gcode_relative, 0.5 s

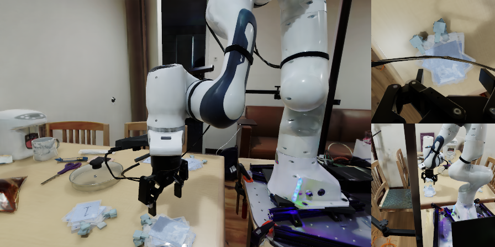R 372 199 100, 2 0 -100, -50 -87 -1, 88. Camera 257 609 417, 16 -96 -23, -99 -16 1

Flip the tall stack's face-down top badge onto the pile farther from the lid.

G91 G1 X0.1 Y-0.4 Z0.5
